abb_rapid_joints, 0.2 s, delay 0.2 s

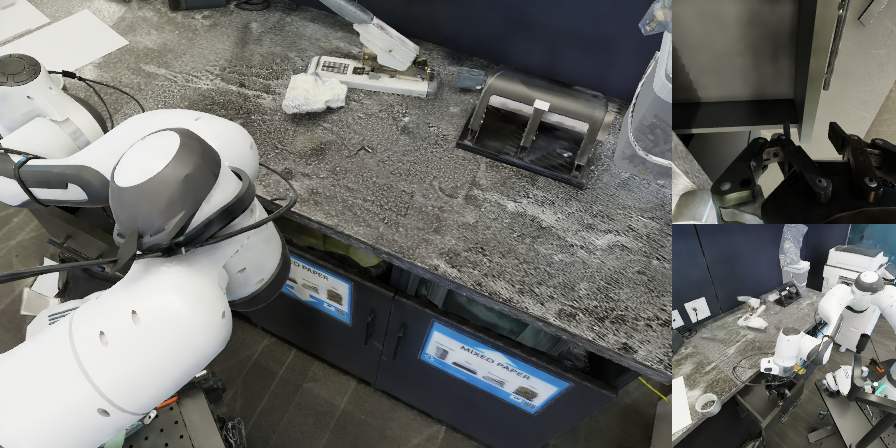R joints 2 73 76 -124 -79 131 -2, 72 586 12, -24 28 -93, -83 -55 5, 50. Camera 284 -221 757, 27 51 -81, 88 -47 0
MoveAbsJ [2.0,72.6,76.3,-123.9,-79.2,131.1,-2.1], vmax, fine, tool0;
g_MoveTo 49.8;

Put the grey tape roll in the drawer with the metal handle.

MoveAbsJ [8.7,75.8,79.6,-111.0,-71.3,126.5,-5.7], vmax, fine, tool0;
g_MoveTo 50.0;
